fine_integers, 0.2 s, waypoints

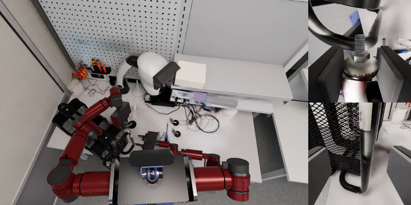R 324 96 232, 28 91 -30, 95 -30 -1, 55. L 368 174 423, -35 -9 -93, 85 -44 -28, 29. Camera -95 -1 1496, 51 -2 -86, -4 -100 0
32418,9603,23228,-16876,-12310,-12202,5505,36780,17385,42298,-25115,-15993,5318,2932

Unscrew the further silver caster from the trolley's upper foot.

30824,4892,23137,-17460,-12048,-12381,5460,36775,17390,42297,-25116,-15990,5331,1977
